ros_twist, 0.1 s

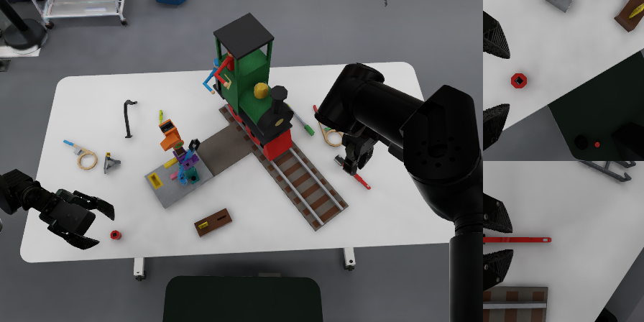R 476 -319 46, -23 -18 -96, -64 77 0, 23. L 308 349 52, -14 -27 -95, -89 45 0, 60. Camera 161 -12 856, 39 1 -92, 0 -100 -1

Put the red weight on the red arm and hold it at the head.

right_twist: {linear: {x: 0.000, y: 0.000, z: 0.000}, angular: {x: 0.00, y: 0.00, z: 0.00}}
right_gripper: {position: 0.023}
left_twist: {linear: {x: 0.000, y: 0.000, z: 0.000}, angular: {x: 0.00, y: 0.00, z: 0.00}}
left_gripper: {position: 0.061}
